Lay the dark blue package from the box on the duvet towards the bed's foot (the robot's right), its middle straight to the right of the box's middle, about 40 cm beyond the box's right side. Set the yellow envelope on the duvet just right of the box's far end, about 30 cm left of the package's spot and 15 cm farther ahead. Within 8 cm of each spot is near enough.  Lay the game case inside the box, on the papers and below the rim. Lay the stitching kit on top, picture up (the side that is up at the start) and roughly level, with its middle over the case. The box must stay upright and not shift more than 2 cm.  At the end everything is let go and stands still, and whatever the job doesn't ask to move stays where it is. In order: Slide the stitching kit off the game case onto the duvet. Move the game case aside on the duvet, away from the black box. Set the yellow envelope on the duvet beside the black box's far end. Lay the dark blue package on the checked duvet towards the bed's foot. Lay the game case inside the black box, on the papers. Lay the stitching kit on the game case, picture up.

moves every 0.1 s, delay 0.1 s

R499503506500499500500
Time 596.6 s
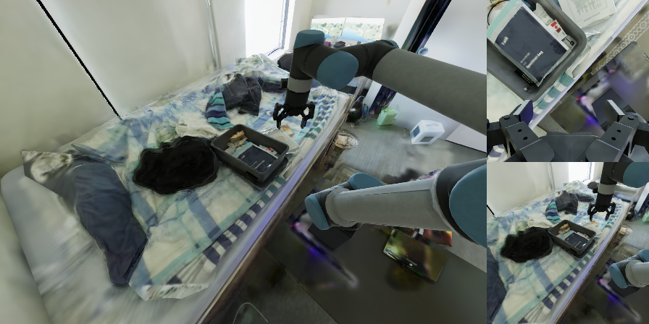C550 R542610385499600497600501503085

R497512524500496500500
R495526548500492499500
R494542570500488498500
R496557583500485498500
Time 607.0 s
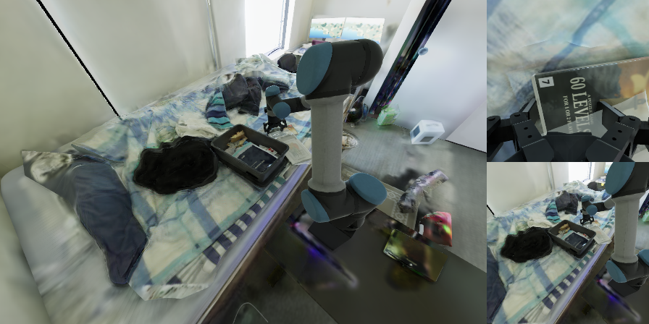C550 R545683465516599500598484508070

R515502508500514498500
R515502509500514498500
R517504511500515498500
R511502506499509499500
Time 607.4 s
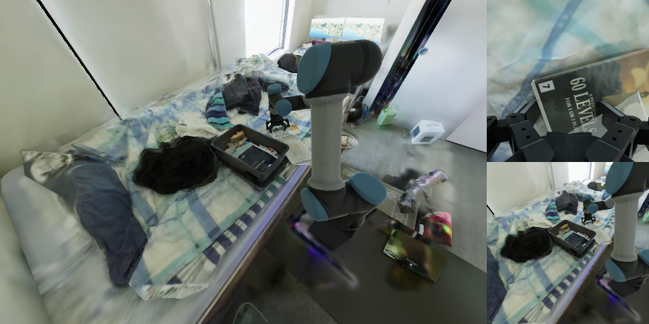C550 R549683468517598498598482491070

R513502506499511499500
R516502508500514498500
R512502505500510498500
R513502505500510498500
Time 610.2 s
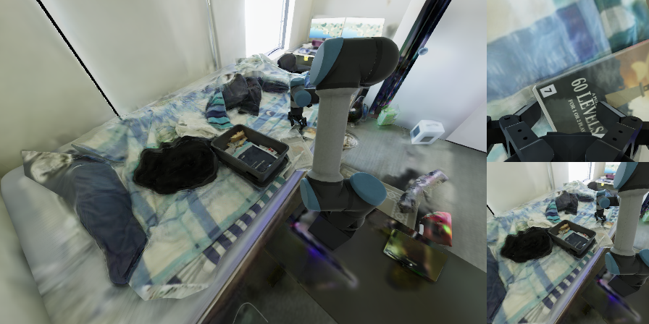C550 R581681474516598488546481413070

R514499492501511500500
R513499492500510500500
R509499494500507500500
R508500495500505499500
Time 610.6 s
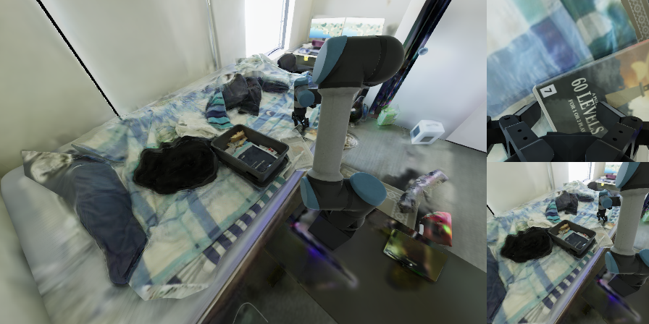C550 R585680473515598487535482408070

R506500496500504500500
R504500497
R498485501
R495470506
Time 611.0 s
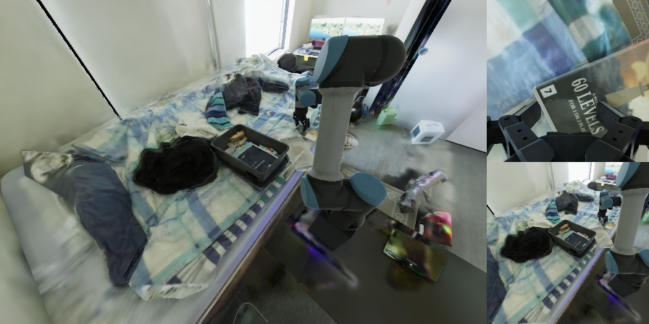C550 R586679472515598486532482407070

R491454507501498501500
R489450506503496502500
R486443501505492505500
R485440498507490507500
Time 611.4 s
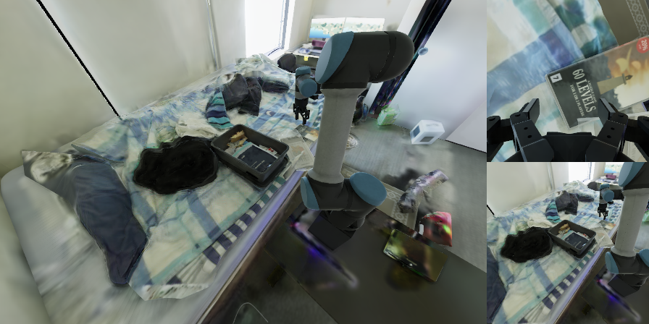C550 R583665474514598489535484408070

R484437495507488508475
R485438495507488508475
R485438495507488507477
R485437495507488508493
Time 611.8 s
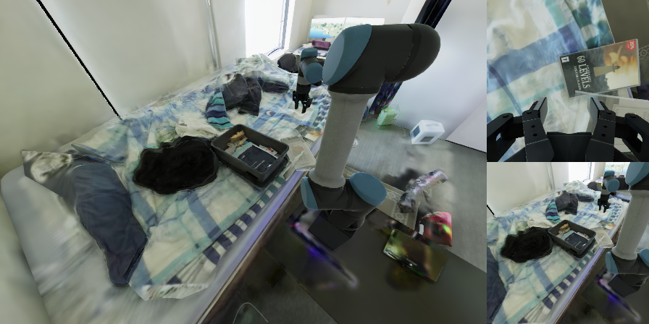C550 R577643473505600498549496413048

R490459497505493505500
R496481498502497502500
hold
hold
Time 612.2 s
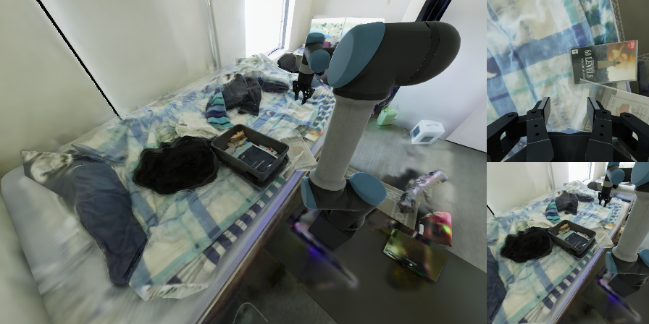C550 R574630472500600504556503417045

R500500500
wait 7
R488504500501499500500
R454514500503496501500
R409528495505493503500
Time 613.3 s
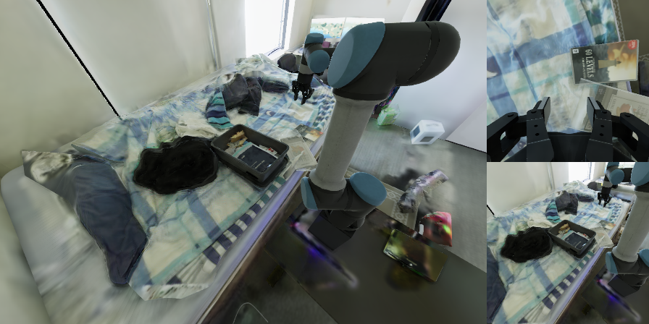C550 R571630472500600505557504418045

R369541483507489506500
R347548464508488507500
R398533470505491505500
R402532458504492506500
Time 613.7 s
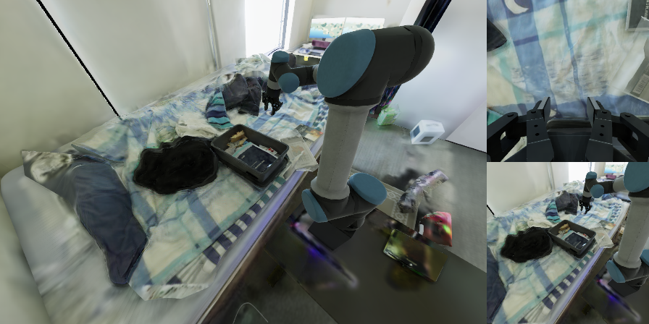C550 R521645463491599514568517428045

R402532447503491507500
R416528453502492506500
R440521459501494504500
R461515470501496503500
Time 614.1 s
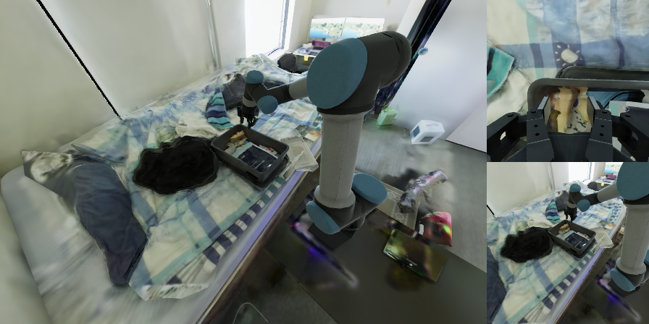C550 R495652449483597517572524435045

R467513474501497502500
R492505493
R500504499
R500503499
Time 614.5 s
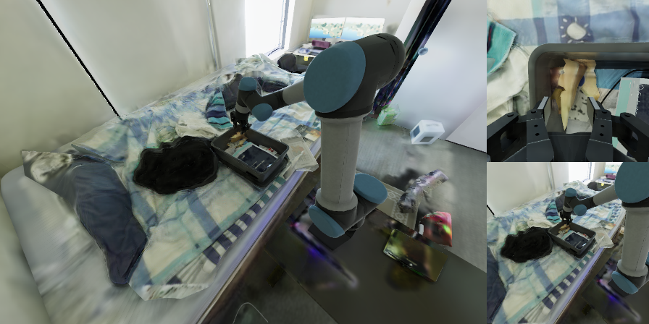C550 R486655442480596517573526437045

R500503499
R500503500
R500502500
hold
hold
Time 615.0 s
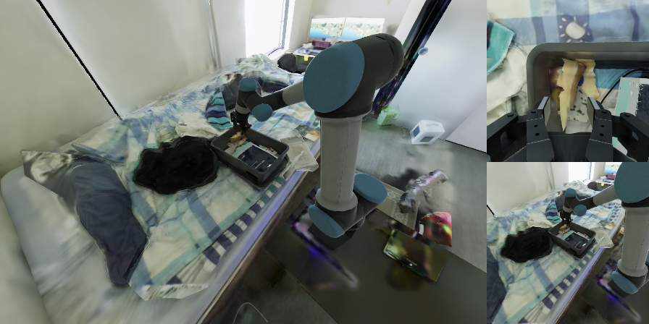C550 R486656442480597517573526437045

hold
R499506501
R498511502
R497516503
R496516503
R496516502
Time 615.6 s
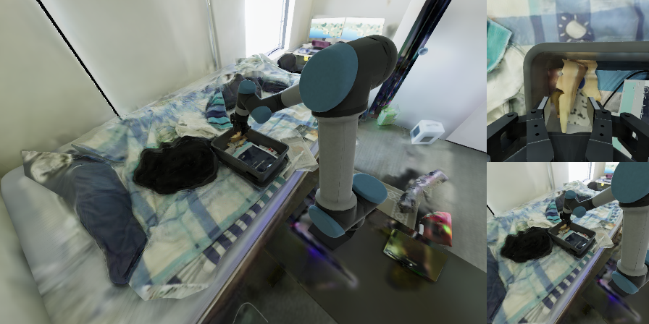C550 R485661443480597517573526437045

R496516502
R497514502
R498512502
R498509502
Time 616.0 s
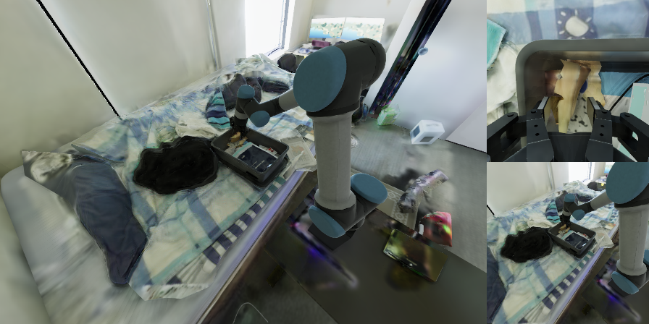C550 R484665444480597517573526437045

R498509502
R499505501
hold
R500499500500500500460
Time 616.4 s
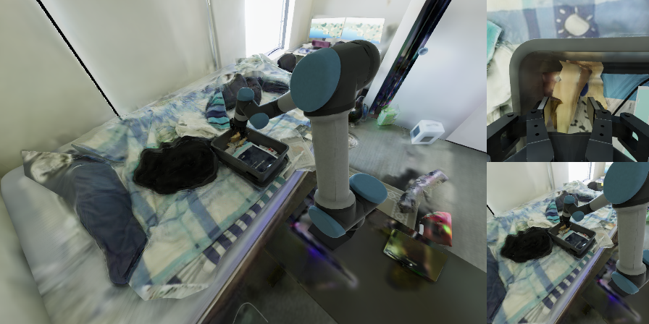C550 R484668444481597517573526437045

R500499500500500500460
R500499500500500500460
R499499501500500500473
R501497499500500500477
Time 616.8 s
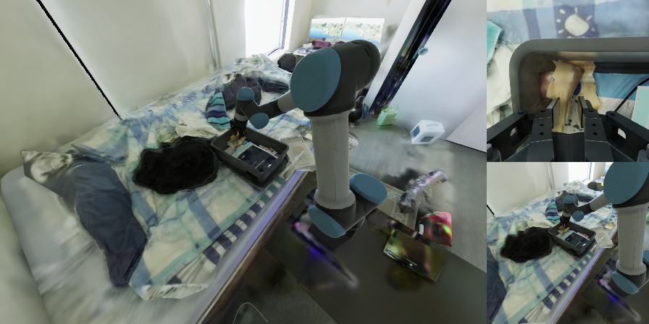C550 R484668444481597517573525437022

R500497500500500500478
R500497500500500500478
R500498500
R500498501
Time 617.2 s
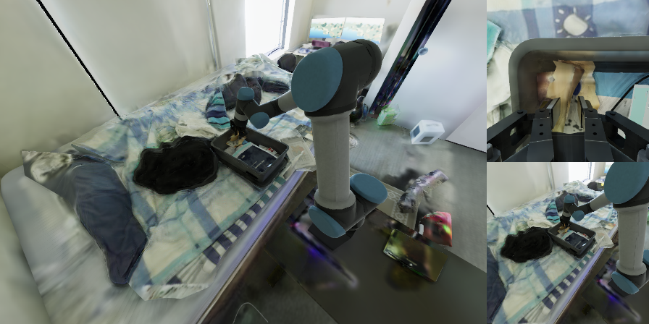C550 R484667444481597516573525437022

R500498501
R500498501
R502479499
R504461497
R505447496
R505447497
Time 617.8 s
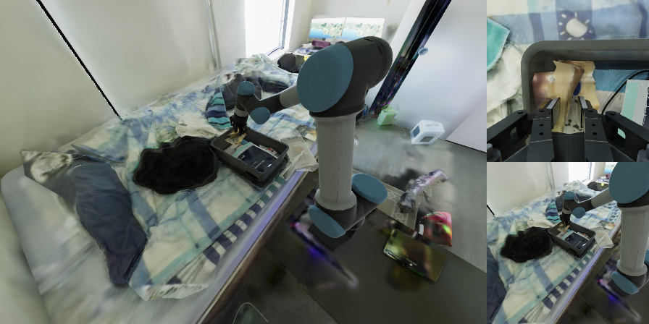C550 R485659443481597516574525437022

R508447501
R511448505
R519455519
R524462530
